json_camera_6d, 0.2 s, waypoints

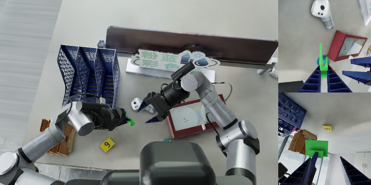R 17 106 1092, -66 51 55, 60 80 -2, 57. L -50 124 1104, 58 9 81, 65 -65 -39, 12. Camera 1255, 0 -33 -94
{"right": {"position": [0.017, 0.106, 1.092], "rotation": [0.446, -0.314, 0.838, 0.600, 0.800, -0.019], "gripper": 0.057}, "left": {"position": [-0.050, 0.124, 1.104], "rotation": [-0.497, -0.752, 0.432, 0.648, -0.653, -0.391], "gripper": 0.012}}

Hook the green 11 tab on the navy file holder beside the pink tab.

{"right": {"position": [0.029, 0.096, 1.083], "rotation": [0.446, -0.316, 0.837, 0.600, 0.800, -0.018], "gripper": 0.058}, "left": {"position": [-0.113, 0.107, 1.102], "rotation": [-0.644, -0.585, 0.492, 0.590, -0.790, -0.167], "gripper": 0.005}}
